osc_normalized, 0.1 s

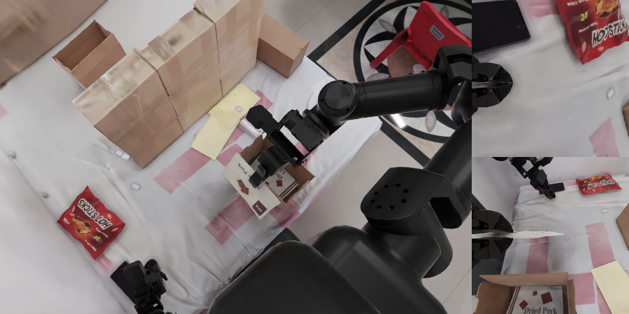R 252 -172 300, 4 51 -86, -6 -86 -51, 4. L 316 239 16, 52 -18 -84, -34 -94 -1, 0. Camera 170 -21 1101, 20 -19 -96, -68 -73 0

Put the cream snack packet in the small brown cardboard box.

[-0.013, -0.157, 0.005, -0.008, 0.001, 0.029, 1.00, 0.000, 0.000, 0.000, 0.000, 0.000, 0.000, 1.00]
